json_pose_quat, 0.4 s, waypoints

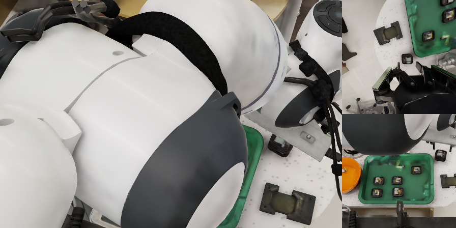R 651 -242 57, 2 0 -100, 21 98 0, 58. Camera 153 -209 954, 44 18 -88, 38 -93 0
{"arm": {"position": [0.651, -0.242, 0.057], "rotation": [0.011, 0.107, 0.994, 0.000], "gripper": 0.058}}

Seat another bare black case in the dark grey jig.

{"arm": {"position": [0.654, -0.239, 0.043], "rotation": [-0.001, 0.128, 0.992, 0.000]}}
